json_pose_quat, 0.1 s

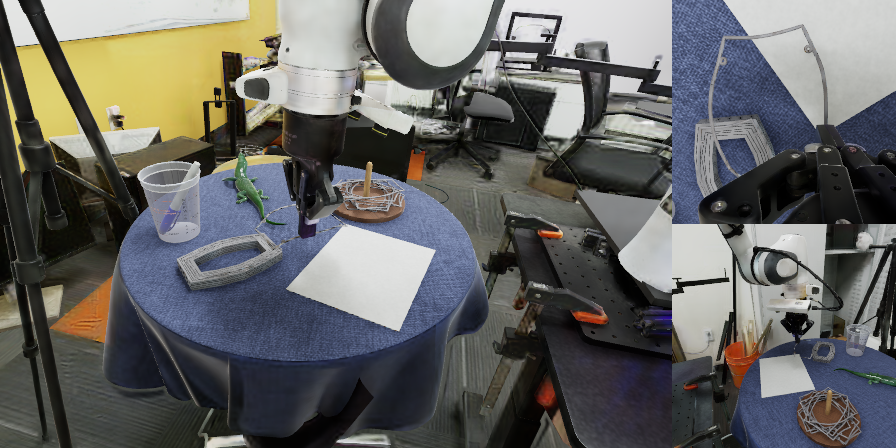R 530 108 90, 4 -1 -100, -65 76 -3, 2. Camera 413 556 378, 15 -84 -52, -98 -21 6
{"arm": {"position": [0.530, 0.108, 0.090], "rotation": [0.017, -0.349, 0.937, -0.011], "gripper": 0.002}}

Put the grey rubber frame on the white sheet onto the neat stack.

{"arm": {"position": [0.611, 0.135, 0.076], "rotation": [0.001, -0.337, 0.942, 0.003], "gripper": 0.000}}
